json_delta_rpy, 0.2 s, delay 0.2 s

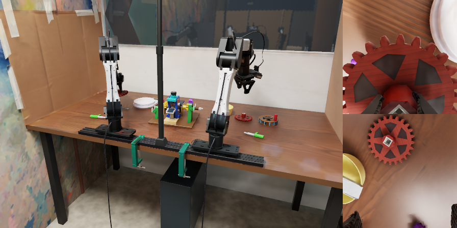R 407 -314 204, 21 -5 -98, -79 -59 -14, 67. L 359 436 130, 35 -6 -94, 34 -92 18, 24. Camera -982 -405 575, 88 32 -36, 34 -94 0

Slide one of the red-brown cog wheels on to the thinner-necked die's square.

{"right": {"position": {"x": -25.8, "y": 18.1, "z": 8.1}, "rotation": {"roll": -6.1, "pitch": 2.6, "yaw": 14.6}, "grip": 0.62}, "left": {"position": {"x": -9.8, "y": -43.2, "z": 24.4}, "rotation": {"roll": -4.9, "pitch": -1.2, "yaw": 1.2}, "grip": 0.00}}
